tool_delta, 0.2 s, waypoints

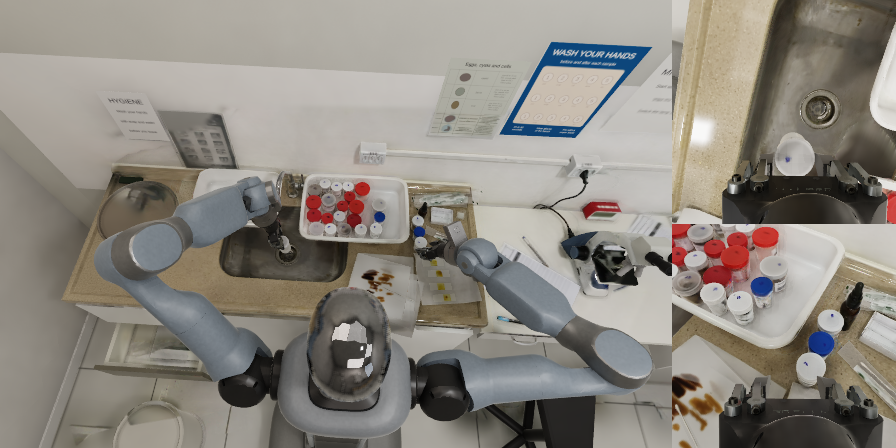R 305 1156 545, -23 84 48, 90 0 43, 51. L -157 1128 547, 15 99 5, -18 -2 98, 43. Camera 1268, 1 88 48, 100 -1 0

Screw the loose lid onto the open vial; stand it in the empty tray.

R499524507496495507499 L555540489501509503480
